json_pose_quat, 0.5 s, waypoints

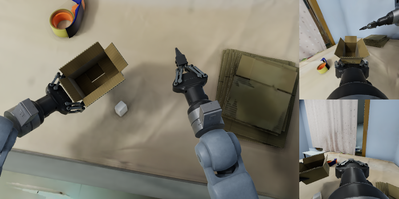R 601 56 234, 88 46 -13, 46 -89 0, 0. L 509 293 133, 74 -53 -43, -66 -71 -25, 79. Camera 115 43 1167, 34 6 -94, 17 -98 0
{"right": {"position": [0.601, 0.056, 0.234], "rotation": [0.158, -0.731, -0.176, -0.639], "gripper": 0.000}, "left": {"position": [0.509, 0.293, 0.133], "rotation": [0.090, 0.760, -0.369, 0.528], "gripper": 0.079}}

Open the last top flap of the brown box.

{"left": {"position": [0.492, 0.331, 0.089], "rotation": [0.142, 0.825, -0.315, 0.447], "gripper": 0.064}}
